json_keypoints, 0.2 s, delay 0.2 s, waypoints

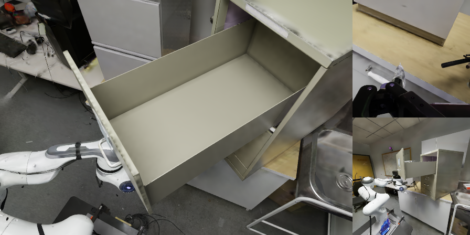R 562 50 144, 84 39 -38, 48 -86 19, 83. Camera 114 -339 1104, 50 23 -83, 44 -90 1
{"arm": {"points": [461.2, 3.4, 189.3, 537.5, 93.8, 134.1, 586.8, 5.4, 153.7]}}

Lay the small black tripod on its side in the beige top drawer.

{"arm": {"points": [486.7, -91.9, 164.2, 555.6, 14.5, 132.6, 613.3, -70.8, 140.0]}}
